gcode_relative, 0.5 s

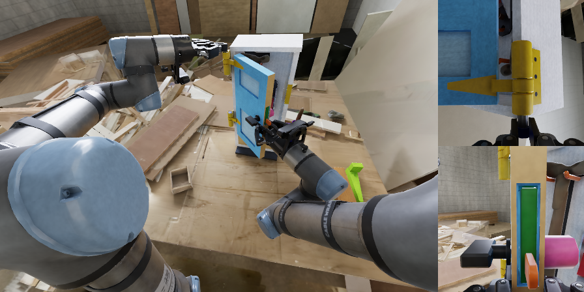R 577 -9 302, 80 60 0, 60 -80 1, 25. L 694 125 515, 59 -78 -19, 80 60 0, 15. Camera 73 6 734, 65 19 -74, 17 -98 -10

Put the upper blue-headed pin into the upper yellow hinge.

T1 G91 G1 X0.0 Y0.0 Z0.0 A0.0 B0.0 C0.0 S0.0
T2 G91 G1 X0.3 Y-0.1 Z2.7 A-0.1 B0.1 C0.0 S30.0
